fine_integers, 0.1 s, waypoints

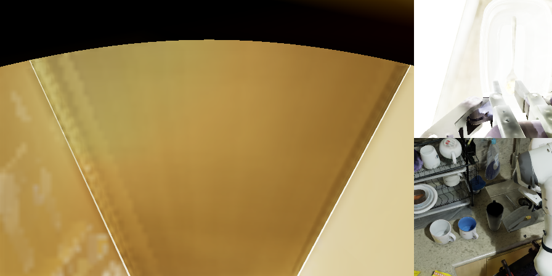R 377 -252 187, -1 13 -99, 100 6 -1, 23. Camera 531 805 1510, -12 -76 -64, -99 15 0
37728,-25174,18669,-20873,-22112,-1258,2334

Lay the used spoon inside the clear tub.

done
